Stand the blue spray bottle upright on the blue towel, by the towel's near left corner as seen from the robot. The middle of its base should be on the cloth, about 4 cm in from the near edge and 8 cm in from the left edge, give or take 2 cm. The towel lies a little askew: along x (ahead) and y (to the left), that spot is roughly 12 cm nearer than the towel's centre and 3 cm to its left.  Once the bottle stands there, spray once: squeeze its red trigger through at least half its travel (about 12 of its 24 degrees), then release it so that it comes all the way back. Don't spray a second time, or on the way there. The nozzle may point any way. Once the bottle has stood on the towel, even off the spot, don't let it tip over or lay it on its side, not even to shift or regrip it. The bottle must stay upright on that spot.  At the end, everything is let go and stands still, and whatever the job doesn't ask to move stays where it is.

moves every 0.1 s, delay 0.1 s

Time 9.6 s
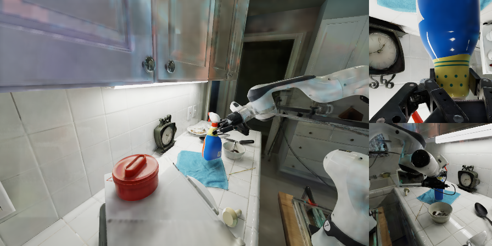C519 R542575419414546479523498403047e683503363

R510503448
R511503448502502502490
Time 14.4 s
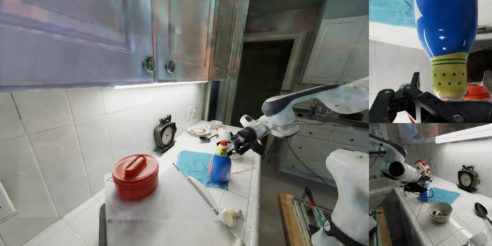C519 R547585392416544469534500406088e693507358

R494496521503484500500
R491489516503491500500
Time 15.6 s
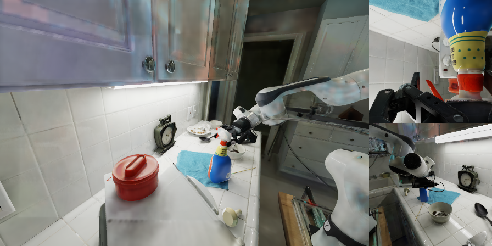C519 R545577397420545461545502411088e688504359

hold
hold
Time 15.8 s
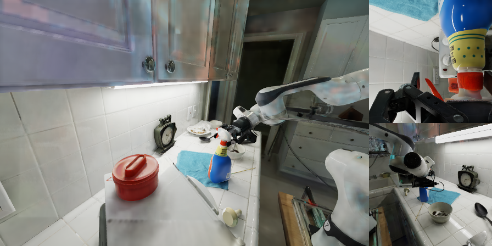C519 R545577397420545461545502411088e688504359

hold
hold
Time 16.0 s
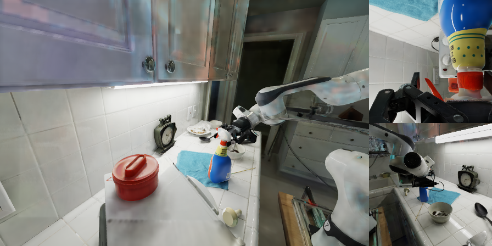C519 R545577397420545461545502411088e688504359

R500500499500501500492
R500500498500502500492
R501501497498502499486
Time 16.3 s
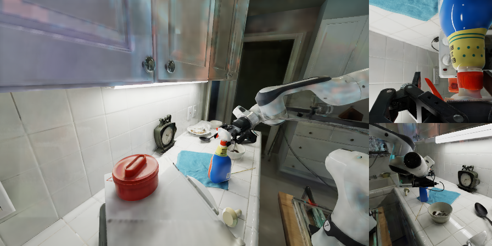C519 R545576397420545461544502410080e688504359

R503501496497503499491
R504502495497503499483
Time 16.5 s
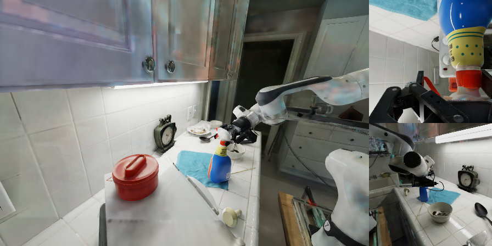C519 R545576397420546461544499410071e689504358

R505502496498503499489
R504502496498503499475
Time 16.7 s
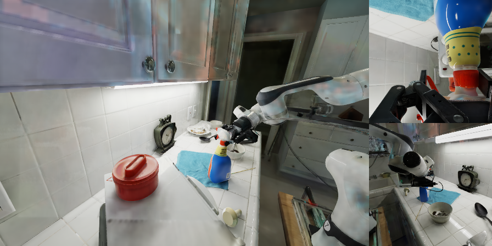C519 R546576396420546461543497410064e689503358

R503503498500502500482
R502503499500502501460
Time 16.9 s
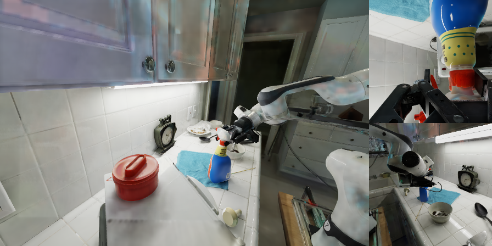C519 R546576395420546461542496409058e689503357

R501503500500501501460
R501503500500501501460
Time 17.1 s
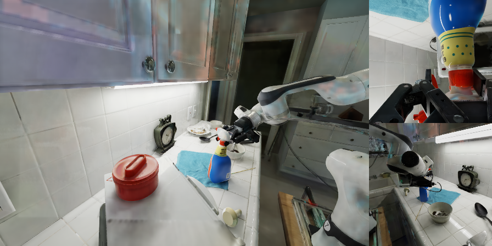C519 R547576395420546461542496409058e689503357

R501503500500501501460
R501503500
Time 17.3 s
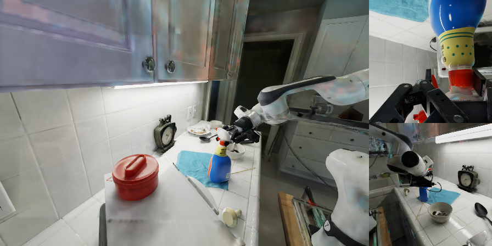C519 R547576395420546461542496409057e690503357

R501503500
R500503500
R500503500
R499503500
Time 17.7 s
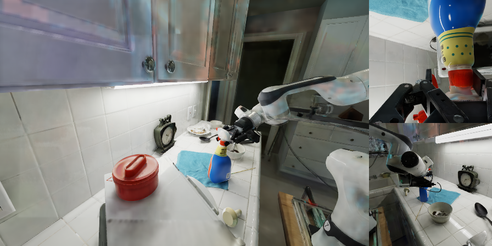C519 R547576396420546461542496409057e690504357

R499503499
R499503499
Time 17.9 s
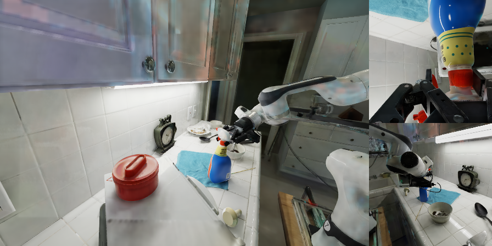C519 R547576396420545462541496409057e690504357

R499503499
R499503499
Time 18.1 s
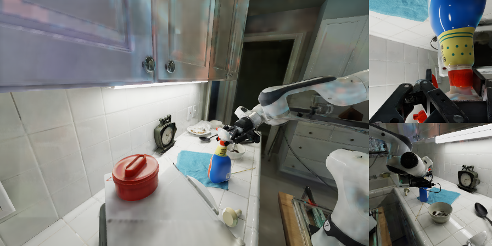C519 R547576395419545462541496409057e690504357

R499503499
R500503500
R500503500
R500503500
R500503500
R500503500
R500503500
R500503500
R500503500
R498503501502499500514
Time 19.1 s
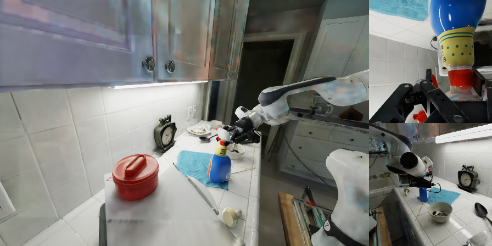C519 R547576395419545462541496409057e690504357

R497503502
R495503503504498501520
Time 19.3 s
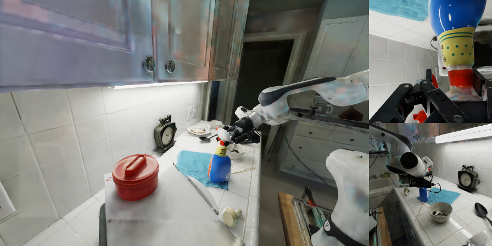C519 R547576396419545462541498409064e690504357

R494503502503498501513
R495502501502497501515
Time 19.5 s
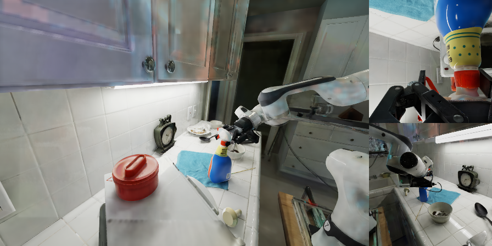C519 R546576397419545464541501409077e690504357

R495501501502497501511
R496500502501497501508
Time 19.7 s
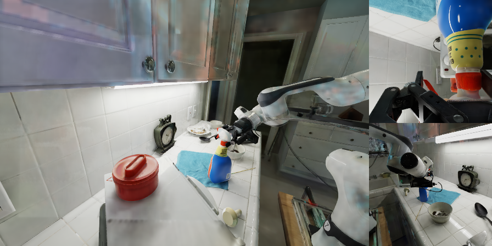C519 R546578397419545463542502409088e689504358

R496496501
R502493504
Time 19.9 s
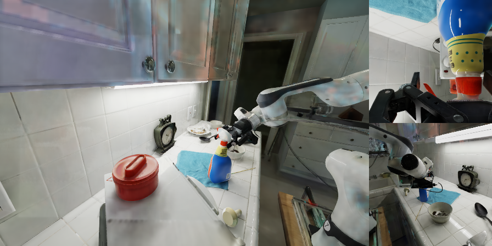C519 R546578396419545463543502410088e689504359

R507491507
R519487513501499498500
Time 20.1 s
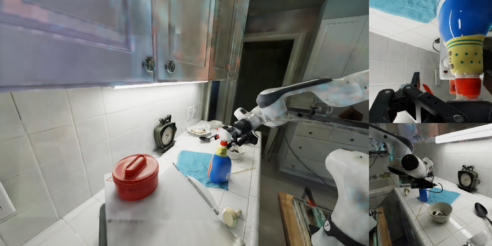C519 R546579397419545463542503409088e689504358

R528484516501498497500
R526483513501498497500
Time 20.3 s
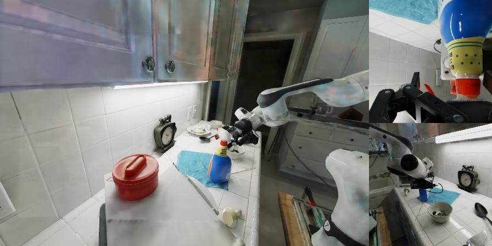C519 R550578400419546465542504409088e691504356

R529476514503498491500
R531471514505498485500
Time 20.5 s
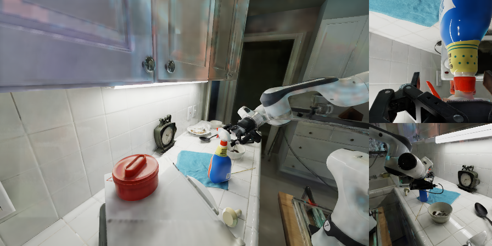C519 R553577401419547465542505409088e692503353

R529470513505498483500
R526474512504499482500
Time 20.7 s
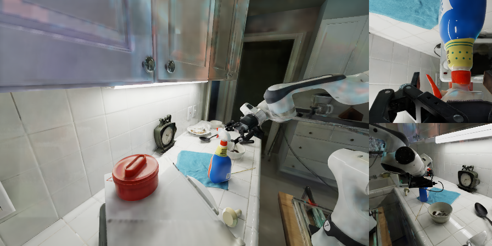C519 R558573403422553467543506410088e692502348

R517484508502499486500
R510490504500499490500
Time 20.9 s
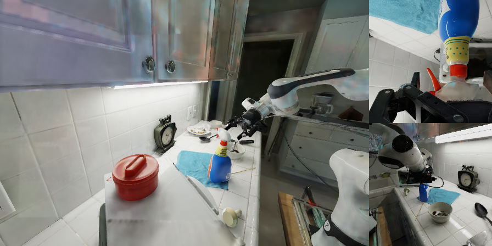C519 R561570405426559468543506410088e691500344

R505494502499499492500
R504494501498500494500
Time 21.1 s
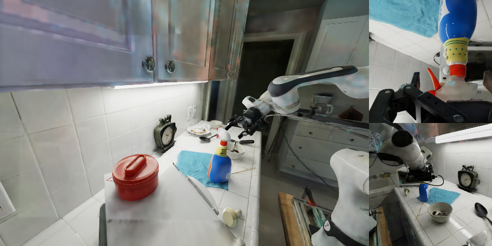C519 R561570405427560468544506410088e690499343

R504492501498500495500
R504491501498500495500
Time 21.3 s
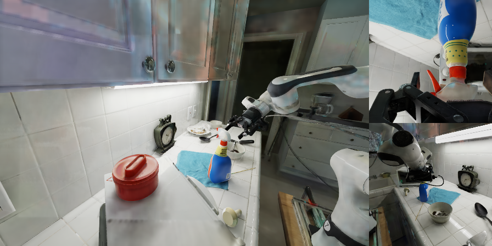C519 R561571405427561468544505410088e690499343

R504492501498500496500
R502494501499500497500
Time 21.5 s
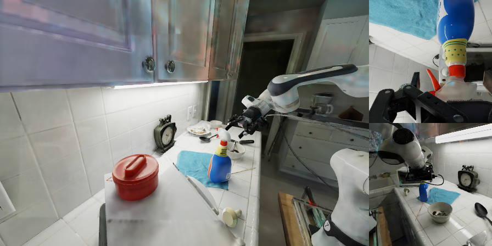C519 R562569405429562467544503410088e690499343

R501498500
hold
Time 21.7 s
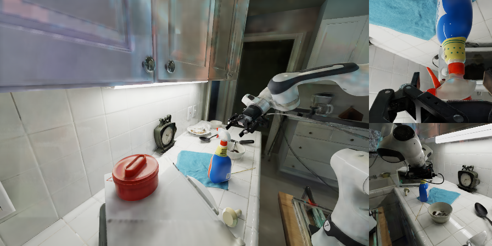C519 R562568405430563467544502410088e690498343

hold
hold
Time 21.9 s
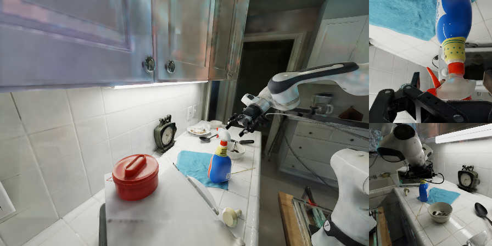C519 R562568405430563467544502410088e689498343

hold
hold
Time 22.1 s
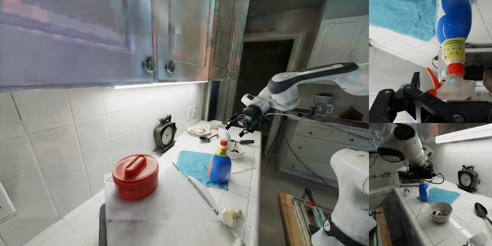C519 R562568405430564467544502410088e689498343

hold
hold
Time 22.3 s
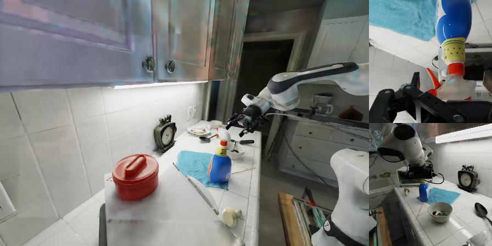C519 R562568405430564467544502410088e689498343

hold
hold
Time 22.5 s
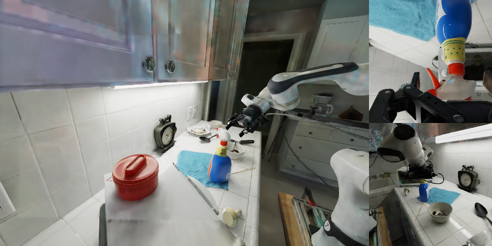C519 R562568405430564467544502410088e689498343

hold
hold
